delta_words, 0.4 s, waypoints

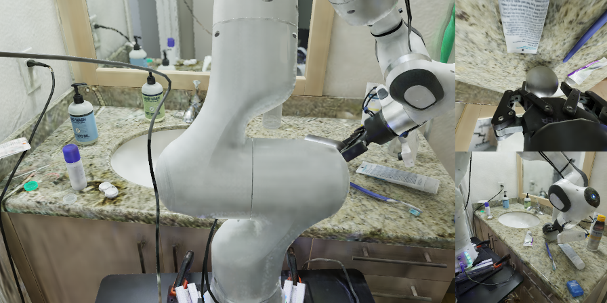R 290 525 831, -59 75 30, -49 -4 -87, 89. Camera 577, 0 53 85, 100 0 0

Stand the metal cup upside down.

R left 6 down 13 away 18 tipaway 3 ccw 1 tipleft 2
